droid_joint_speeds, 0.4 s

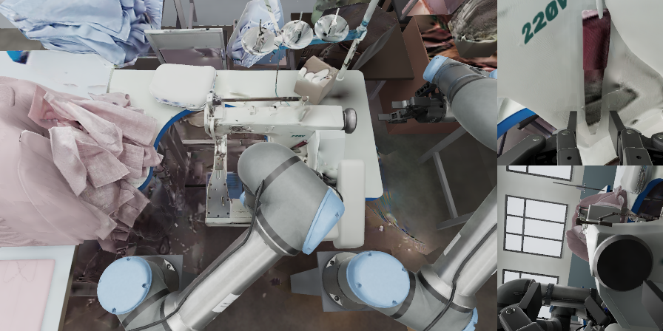R joints -118 -136 -79 -145 152 -101, 486 -428 225, 0 100 0, 17 0 -99, 87. L joints -141 -153 -116 56 137 9, 420 -145 52, 93 1 -36, -20 -82 -53, 31. Camera -14 11 997, 39 -1 -92, -2 -100 0

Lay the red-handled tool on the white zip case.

[0.00, 0.00, 0.00, 0.00, 0.00, 0.00, 0.00, 0.01, -0.01, 0.01, 0.00, -0.01, 0.01, 0.64]
